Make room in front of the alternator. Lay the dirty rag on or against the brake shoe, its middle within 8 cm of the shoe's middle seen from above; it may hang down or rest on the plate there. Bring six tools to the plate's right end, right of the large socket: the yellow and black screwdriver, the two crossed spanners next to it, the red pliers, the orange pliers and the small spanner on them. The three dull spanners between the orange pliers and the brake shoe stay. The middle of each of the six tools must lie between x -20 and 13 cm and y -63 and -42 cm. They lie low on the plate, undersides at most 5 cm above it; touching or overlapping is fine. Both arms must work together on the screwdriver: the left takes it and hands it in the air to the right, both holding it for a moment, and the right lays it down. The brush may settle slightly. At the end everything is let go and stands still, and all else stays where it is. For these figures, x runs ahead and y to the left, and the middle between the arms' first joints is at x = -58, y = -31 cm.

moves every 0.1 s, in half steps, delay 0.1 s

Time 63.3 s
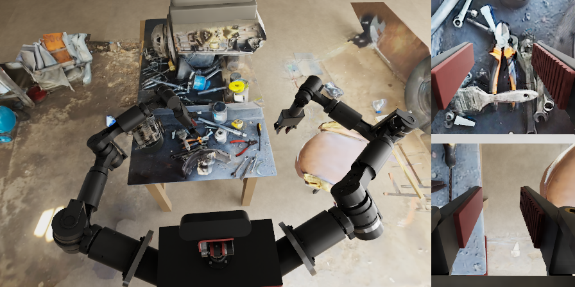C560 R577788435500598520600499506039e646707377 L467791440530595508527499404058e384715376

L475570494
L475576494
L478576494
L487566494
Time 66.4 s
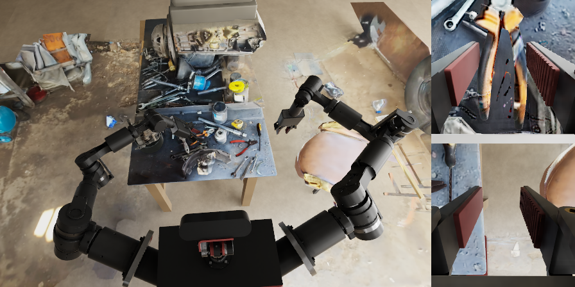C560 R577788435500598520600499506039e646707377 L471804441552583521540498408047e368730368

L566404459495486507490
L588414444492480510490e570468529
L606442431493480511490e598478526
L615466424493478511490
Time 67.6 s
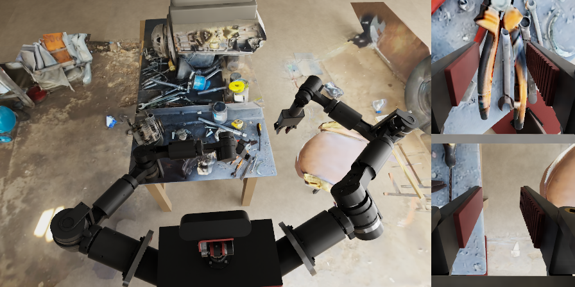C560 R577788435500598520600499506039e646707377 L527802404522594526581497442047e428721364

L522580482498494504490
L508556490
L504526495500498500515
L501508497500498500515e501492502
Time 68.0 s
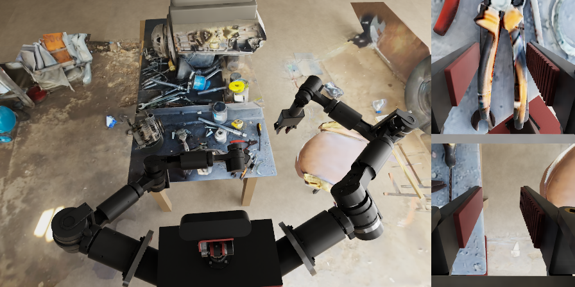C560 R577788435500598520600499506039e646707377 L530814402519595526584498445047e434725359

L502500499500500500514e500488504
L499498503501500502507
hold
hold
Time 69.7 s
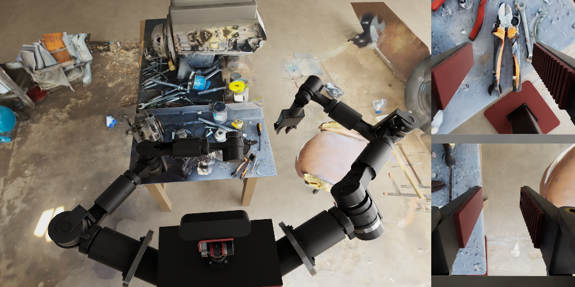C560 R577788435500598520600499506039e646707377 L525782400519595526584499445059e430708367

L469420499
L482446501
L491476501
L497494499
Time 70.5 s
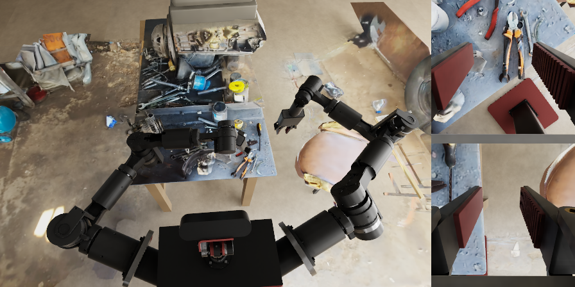C560 R577788435500598520600499506039e646707377 L520770400519595526584498445059e426701370

hold
hold
hold
hold
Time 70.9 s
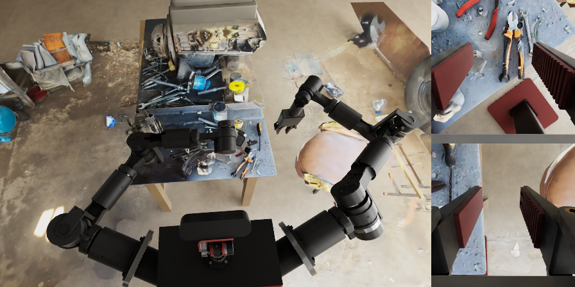C560 R577788435500598520600499506039e646707377 L520770400519595526584498445059e426701370

hold
hold
hold
hold
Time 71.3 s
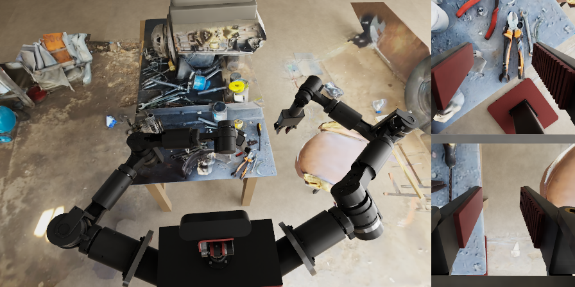C560 R577788435500598520600499506039e646707377 L520770400519595526584498445059e426701370

hold
hold
hold
hold
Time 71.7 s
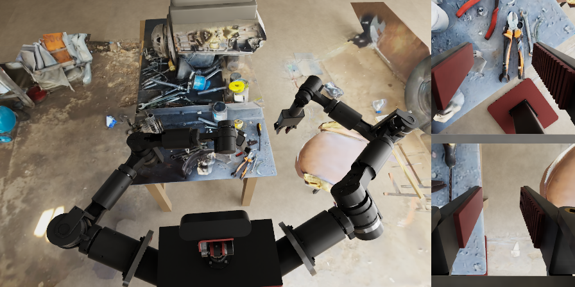C560 R577788435500598520600499506039e646707377 L520770400519595526584498445059e426701370

done
